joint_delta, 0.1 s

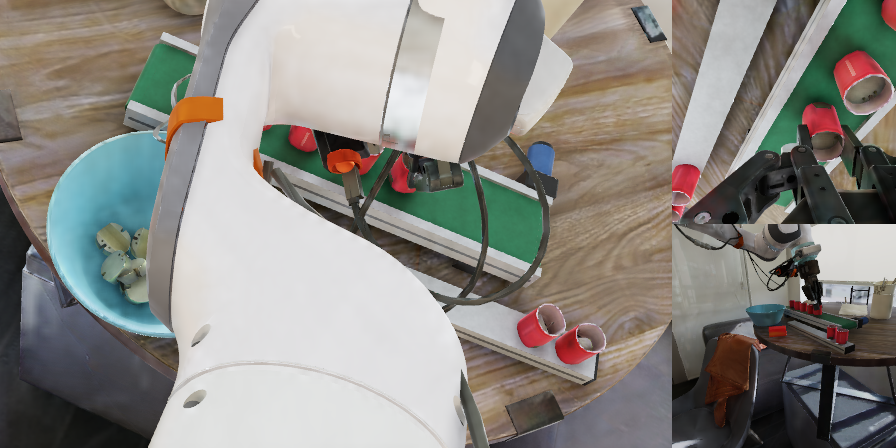R joints -5 30 -24 -75 -4 111 66, 657 -336 79, -1 -28 -96, 100 4 -2, 27. Camera 298 0 711, 40 -34 -85, -14 -94 31

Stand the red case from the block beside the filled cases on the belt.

R491495507493510513490473
